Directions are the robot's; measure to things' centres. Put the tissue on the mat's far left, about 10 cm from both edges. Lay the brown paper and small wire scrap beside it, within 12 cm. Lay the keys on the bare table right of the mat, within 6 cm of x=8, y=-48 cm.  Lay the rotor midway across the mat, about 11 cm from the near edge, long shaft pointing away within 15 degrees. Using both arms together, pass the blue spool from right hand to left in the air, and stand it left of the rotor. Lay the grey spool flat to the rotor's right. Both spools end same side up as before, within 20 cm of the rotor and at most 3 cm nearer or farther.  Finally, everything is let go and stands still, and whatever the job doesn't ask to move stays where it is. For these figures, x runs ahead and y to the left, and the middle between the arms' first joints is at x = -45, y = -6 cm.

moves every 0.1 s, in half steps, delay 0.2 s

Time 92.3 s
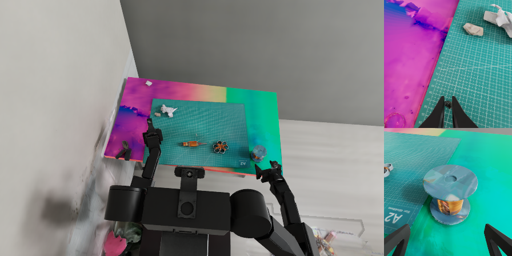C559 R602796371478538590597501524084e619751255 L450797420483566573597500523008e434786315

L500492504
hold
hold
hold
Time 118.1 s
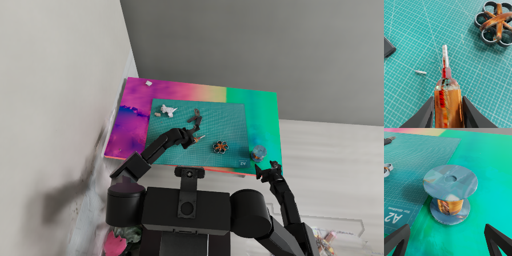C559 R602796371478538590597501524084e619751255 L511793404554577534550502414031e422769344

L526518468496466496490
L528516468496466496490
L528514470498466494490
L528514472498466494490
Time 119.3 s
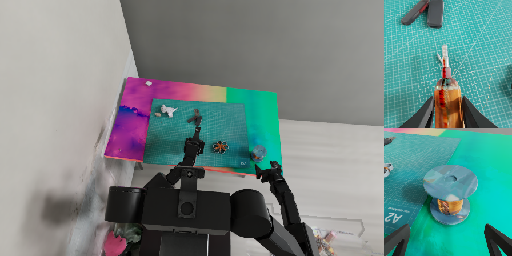C559 R602796371478538590597501524084e619751255 L515796402514575565598500479031e451784325

L511534483494492502507e506500500
L517534481494500500500e494498506
L515532483496508504500
L503522492
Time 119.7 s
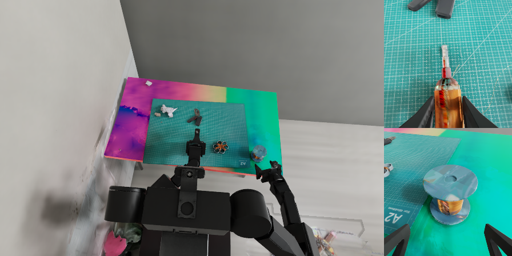C559 R602796371478538590597501524084e619751255 L515800401509576565599499488031e455785324

L501520492498502504517
L501522490496502504517
L501522488494502504511e494498504
L501522490496502504500e494498504
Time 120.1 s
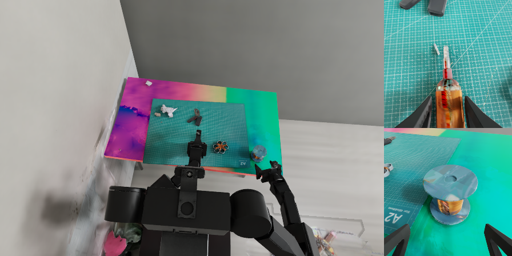C559 R602796371478538590597501524084e619751255 L516800400510575565599498487045e454785324

L499520492498502506500
L501522488496502504500
L501518488496502504500
L499514490
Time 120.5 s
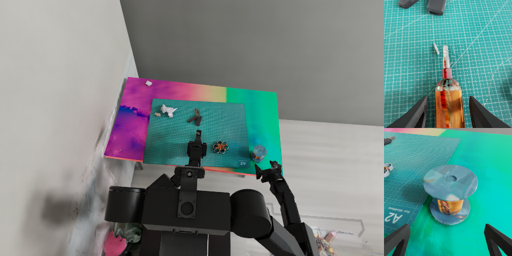C559 R602796371478538590597501524084e619751255 L516801400510575565599499486046e454784325

L500510494
L498506496
hold
hold
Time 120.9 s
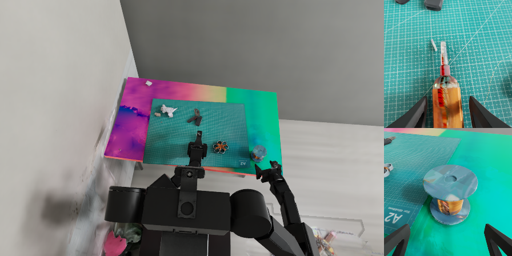C559 R602796371478538590597501524084e619751255 L517802400510576564599500485046e454784325

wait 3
L500478494
L499454488
R500508524 L489428493508514495500
R499516546 L482420497512526493500
R495520565 L454424507516530495500
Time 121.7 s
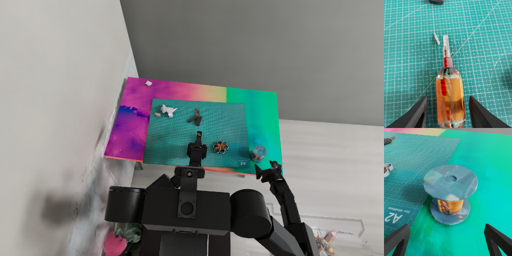C559 R603796372478538590597501524084e619752258 L516798396511577562598501482046e450784326

R489526565 L451424516518532493500e396476530
R484532551 L441426520518532493500
R485528543 L440432525518530495500
R494518525 L457448521514516495500
